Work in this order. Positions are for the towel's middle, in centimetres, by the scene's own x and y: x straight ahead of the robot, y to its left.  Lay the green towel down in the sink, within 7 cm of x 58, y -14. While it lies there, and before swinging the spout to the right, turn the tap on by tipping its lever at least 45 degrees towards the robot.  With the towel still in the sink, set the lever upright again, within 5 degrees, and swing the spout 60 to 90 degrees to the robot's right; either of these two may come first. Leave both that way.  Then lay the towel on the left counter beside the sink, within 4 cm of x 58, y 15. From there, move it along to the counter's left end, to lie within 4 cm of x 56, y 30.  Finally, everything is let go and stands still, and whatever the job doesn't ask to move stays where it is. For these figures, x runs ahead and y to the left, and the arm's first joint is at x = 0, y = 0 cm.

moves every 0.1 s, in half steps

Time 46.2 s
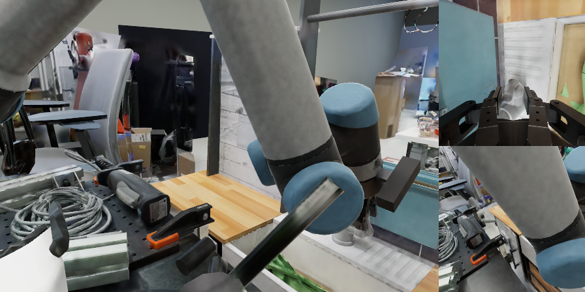C516 R571581385538583540435555448030

R488510493
R492510494
R492510496
R492510496
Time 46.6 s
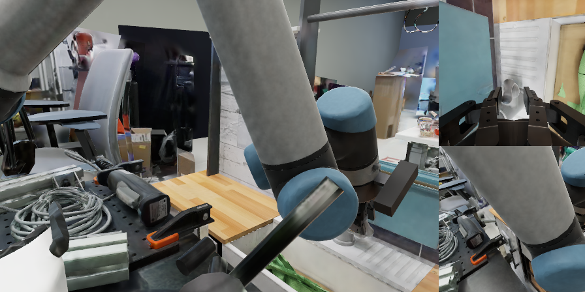C516 R570582384538583540435555448030

R492508498
R494508498
R494508498
R494508496
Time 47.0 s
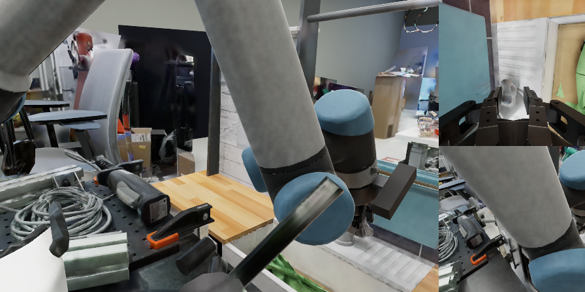C516 R569583383538583540435555448030

R494508498
R494506498
R494508500
R494508498
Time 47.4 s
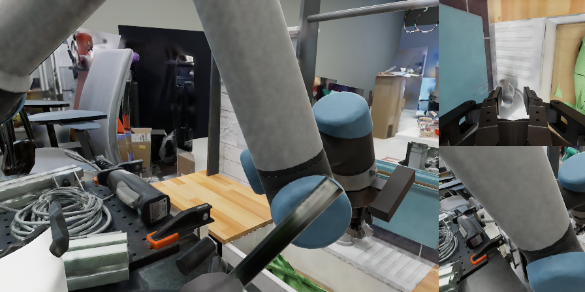C516 R568584383538583540435555448030

R496508498
R496506498
R496508498
R496508498
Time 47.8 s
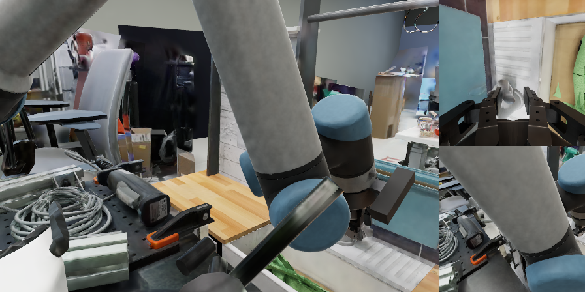C516 R568585383538583540435555448030

R494508498
R494508498
R496506498
R498504500
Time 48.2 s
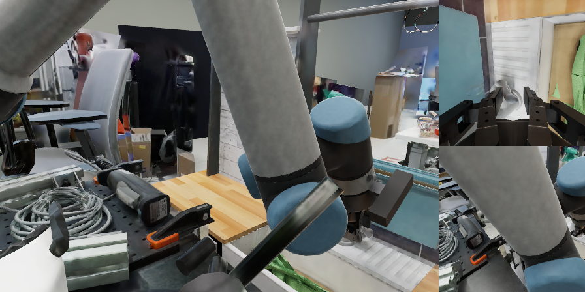C516 R568586382538583540435555448030

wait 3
R502496502
R506488506
R509482509
R513478511
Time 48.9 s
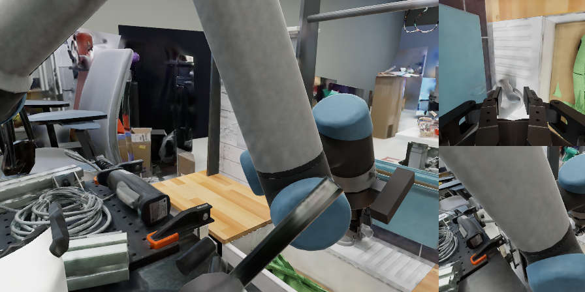C516 R568585383538584540434554448030

R515478511
R517476513
R519478515
R519478515
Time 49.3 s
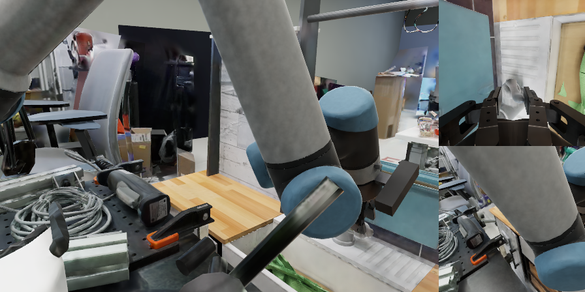C516 R571582385538584540434554448030

R521482515
R521482515
R521486517
R517490517
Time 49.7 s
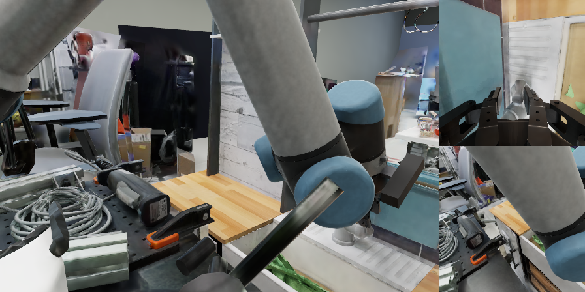C516 R574580387538584540434555448030

R515492515
R515494513
R506492506
R498488500
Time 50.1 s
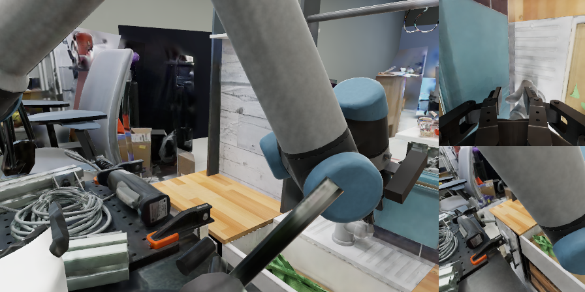C516 R576579389538584540434555448030

R494478498
R496468498
R498472498
R498470498
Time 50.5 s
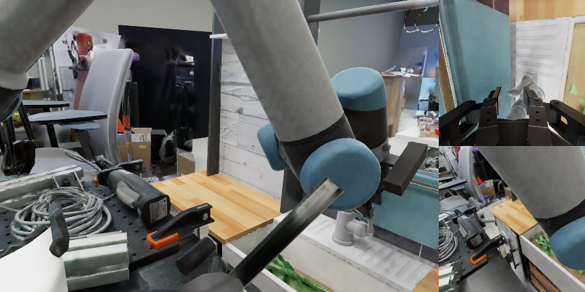C516 R575576388538584540434554448030

R498468498
R500468498
R500480498
R502490498
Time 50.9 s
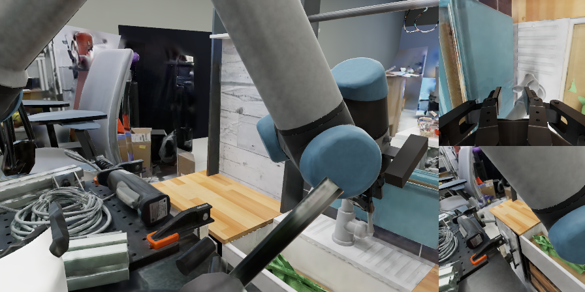C516 R574573388538584540434554448030

R502492500
R502492500
R502492500
R502494500
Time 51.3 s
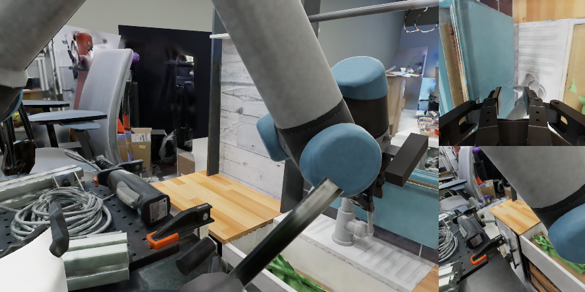C516 R574572388538584540434554448030

R502496500
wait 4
R481498489494502504500
R431494458483508515500
R365488421468516526500
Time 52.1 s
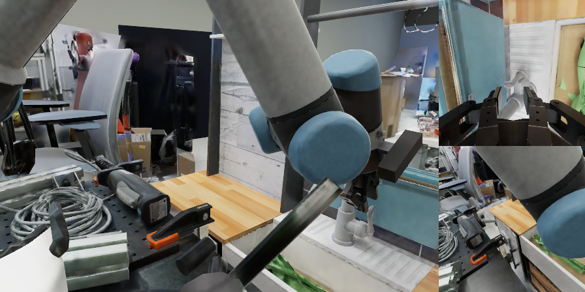C516 R567571383534588533430547446030

R316484398460518534500
R310484400458516531500
R358488427470510524500
R430496466485506511500
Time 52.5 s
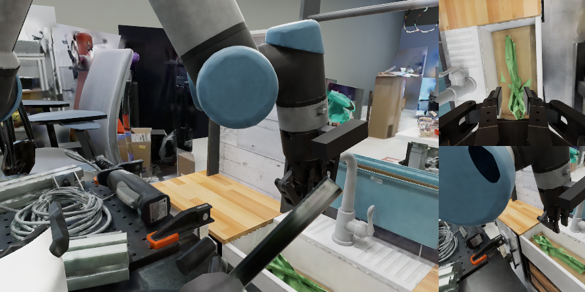C516 R539568368521597511419523445030

R480500493
R496504500
R496504500
R496504500
R496504500
R498504500
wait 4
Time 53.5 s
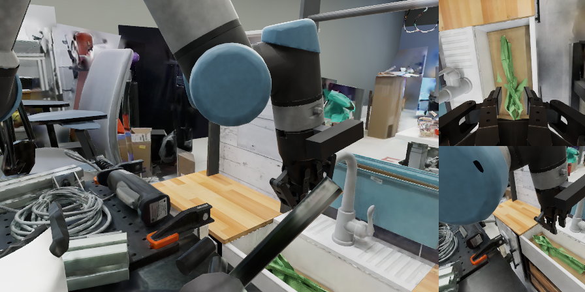C516 R536568367519598509419521446030

R493502512500500504500
R487504521498500506500
R482504527498500508500
R489502519498500506500
